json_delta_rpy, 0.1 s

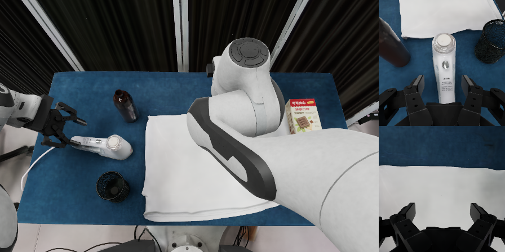R 507 -74 199, 12 4 -99, 15 -99 -2, 85. L 432 367 142, -3 -58 -81, -100 8 -2, 58. Camera 191 -2 857, 37 2 -93, 6 -100 0

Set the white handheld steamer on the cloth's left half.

{"left": {"rotation": {"roll": -0.1, "pitch": 0.2, "yaw": 0.0}}}
